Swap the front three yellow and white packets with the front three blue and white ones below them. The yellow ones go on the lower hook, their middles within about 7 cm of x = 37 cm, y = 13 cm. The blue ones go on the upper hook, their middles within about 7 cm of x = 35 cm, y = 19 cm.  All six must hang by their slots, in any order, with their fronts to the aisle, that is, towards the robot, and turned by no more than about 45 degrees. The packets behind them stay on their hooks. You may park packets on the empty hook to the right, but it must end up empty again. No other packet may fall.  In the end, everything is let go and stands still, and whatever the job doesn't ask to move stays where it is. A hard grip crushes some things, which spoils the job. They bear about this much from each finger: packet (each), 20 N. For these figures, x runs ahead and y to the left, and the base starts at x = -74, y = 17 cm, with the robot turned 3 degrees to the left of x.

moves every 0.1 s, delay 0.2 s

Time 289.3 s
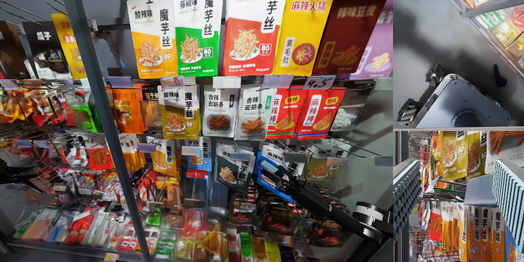C522 R562574348421457543547501588047 L375576313501596529578481560085 E500523

R436438515501501500513
R436436522501506501510
R441439528500509500513
R445443530500511500508
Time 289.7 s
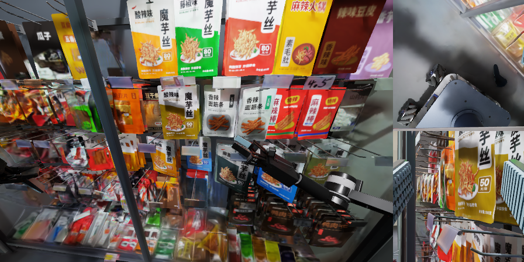C522 R531546355419458541545500589060 L375576313501596529578481560085 E500523

R456454530500514501505
R477478517498507501500
R481483516497507502500
R485485516500509500500
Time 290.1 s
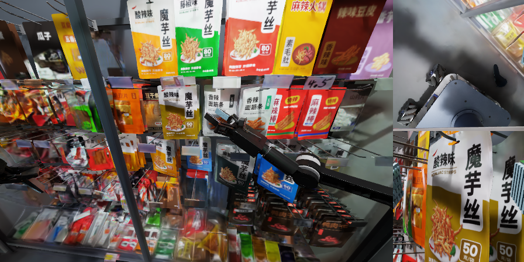C522 R511525367428457554560498580068 L375576313501596529578481560085 E500523

R490495506498502502500
R497499500
R500500500
hold
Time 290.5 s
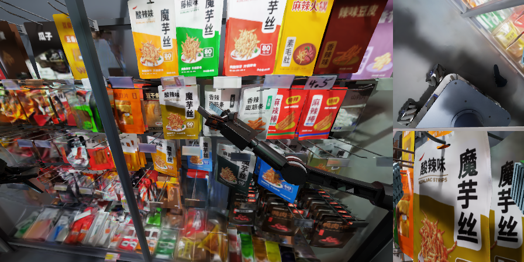C522 R506520372433457560567500575068 L375576313501596529578481560085 E500523

hold
R494495515500493499472
R493494521499492499472
R492490527502492498481
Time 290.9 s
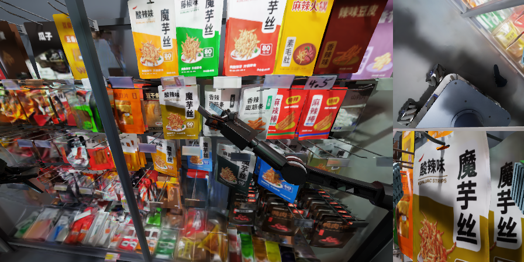C522 R506520372433457560567500575068 L375576313501596529578481560085 E500523

R492493523501492499500
R484491516502498497506
R476487515
R478488513
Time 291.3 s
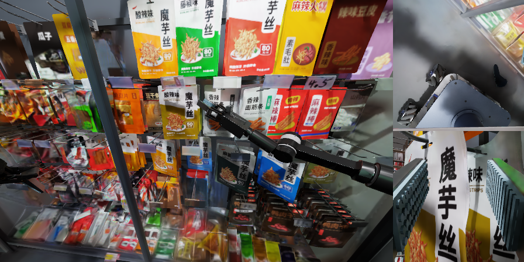C522 R503517384425458551556501583038 L375576313501596529578481560085 E500523

R483490510
R487494505
R489497499
R492499492
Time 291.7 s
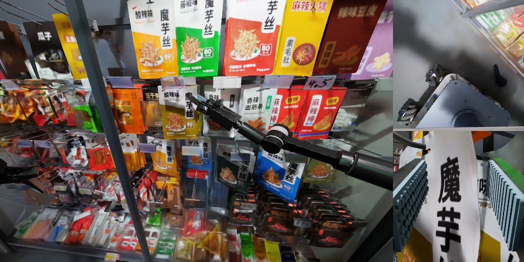C522 R494513389424458551556500583039 L375576313501596529578481560085 E500523

R495500487
R495500483500500501494
R495500481500500501494
R495502495499499500478
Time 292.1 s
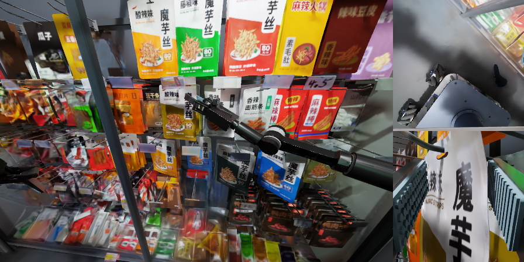C522 R491512385424458550556499583039 L375576313501596529578481560085 E500523

R495502510499499500484
R496501508500500500482
R498501501500500500495
hold
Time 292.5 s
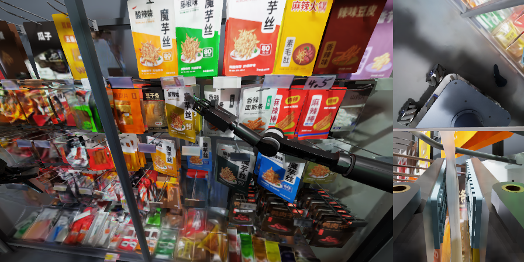C522 R489512384425458550556500583010 L375576313501596529578481560085 E500523

hold
hold
hold
hold
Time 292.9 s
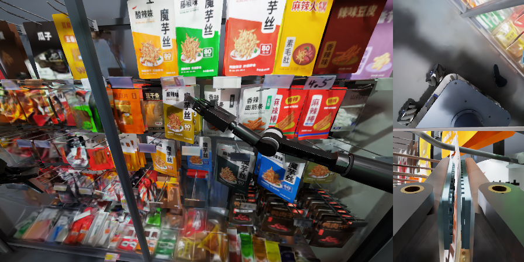C522 R489512384424458550555500583003 L375576313501596529578481560085 E500523

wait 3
R499498493498499502500
R499497487497498503500
R497495483495497504500
R498493481493497504500
R498492480491497505500
R497492479491497506500
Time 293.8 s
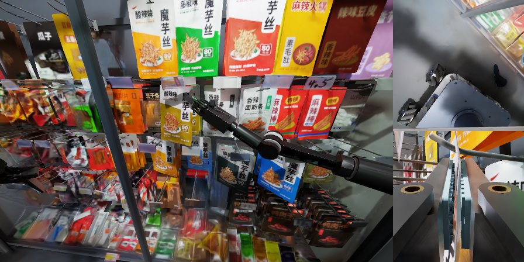C522 R488511378425458550552508585003 L375576313501596529578481560085 E500523

R499497474491495505500
R500503470491492505500
R506519470496492502500
R510534470501493499500
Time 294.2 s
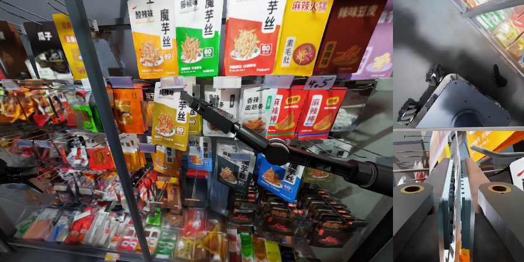C522 R487509367424459551545523586003 L375576313501596529578481560085 E500523

R510555479504496498500
R510571488504498498500
R516578493503501499500
R523580496502503499500
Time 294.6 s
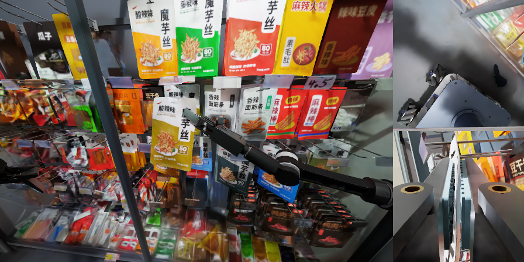C522 R489522356420458543537522590003 L375576313501596529578481560085 E500523

R523580497500505499500
R520579497501506499500
R513577498500510500500
R507575498499514500500
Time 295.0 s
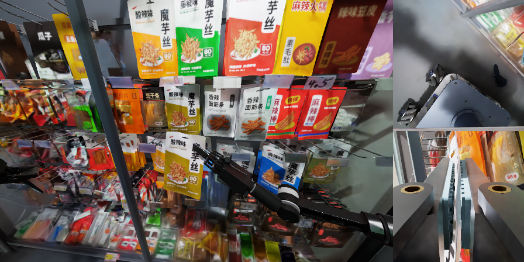C522 R497555354421458545541518589003 L375576313501596529578481560085 E500523

R503559509497510502500
R502545521496507502500
R501520527497504502500
R502501531
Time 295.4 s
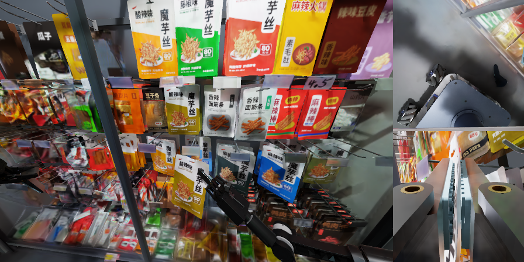C522 R502588357430458558556519581003 L375576313501596529578481560085 E500523

R502490524
R501486514
R501482508
R501478505
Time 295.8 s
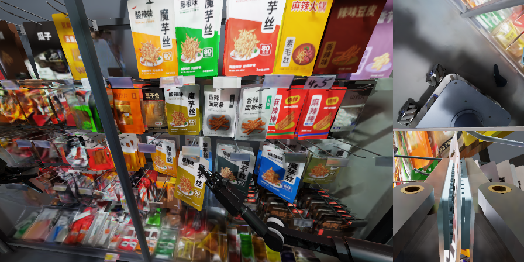C522 R503589368432459561558521579003 L375576313501596529578481560085 E500523

R501486502
R501497501
hold
hold
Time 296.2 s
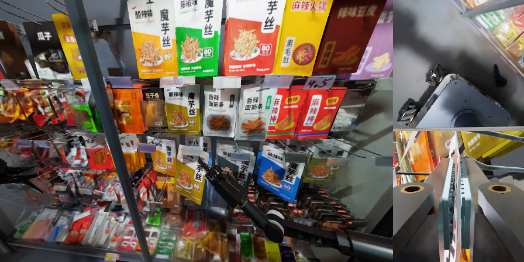C522 R503582369432458560557521579003 L375576313501596529578481560085 E500523

R497501504499499500500
R495502508
R497501508
R499501508
R500502508501501499500
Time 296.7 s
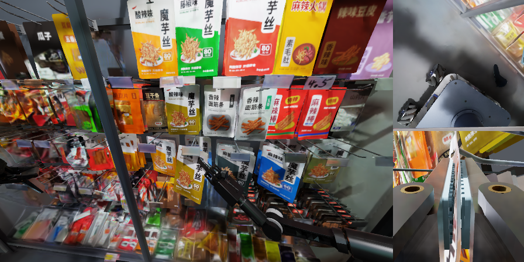C522 R502583371432459561557522579003 L375576313501596529578481560085 E500523

R500503507502501499500
R501505509502500499500
R502507511503498498500
R503507513504495498500
